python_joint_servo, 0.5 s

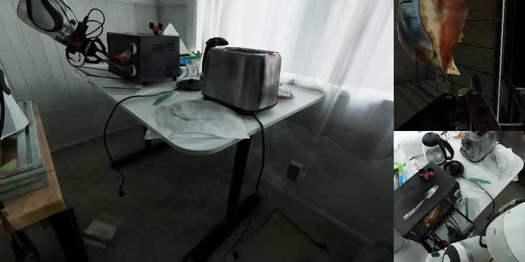R joints 43 20 15 -133 -99 129 52, 412 407 85, 81 -5 -58, -59 -2 -81, 23. Camera 119 -658 250, 56 67 -48, 78 -63 3
arm.servo_j([0.757, 0.344, 0.255, -2.316, -1.724, 2.250, 0.916])
arm.gripper.move(0.023)

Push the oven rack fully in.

arm.servo_j([0.721, 0.425, 0.220, -2.201, -1.763, 2.296, 0.853])
arm.gripper.move(0.024)
